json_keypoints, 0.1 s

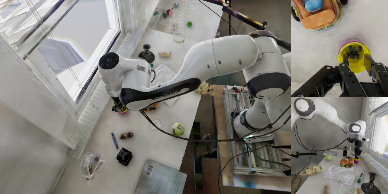R 670 18 60, -1 0 -100, 19 98 0, 32. Camera 533 399 915, 3 -45 -89, -100 -7 0
{"arm": {"points": [671.8, 17.2, 180.4, 665.2, -8.0, 60.4, 675.0, 43.5, 60.4]}}

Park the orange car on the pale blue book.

{"arm": {"points": [667.0, 14.5, 209.9, 659.8, -11.6, 90.1, 668.7, 40.4, 89.8]}}
